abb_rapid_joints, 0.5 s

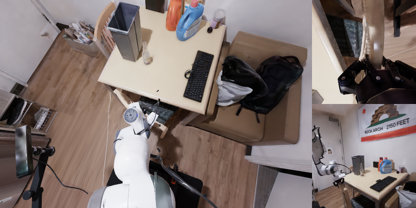R joints 27 13 -1 -145 -14 166 -39, 447 216 59, 16 0 -99, -96 22 -16, 41. Camera 291 45 1064, 28 10 -96, 31 -95 -1
MoveAbsJ [26.5,12.7,-1.4,-145.0,-14.5,165.7,-39.1], vmax, fine, tool0;
g_MoveTo 40.7;

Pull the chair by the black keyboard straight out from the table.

MoveAbsJ [30.5,8.6,-0.5,-150.8,-15.4,164.3,-33.6], vmax, fine, tool0;
g_MoveTo 40.0;
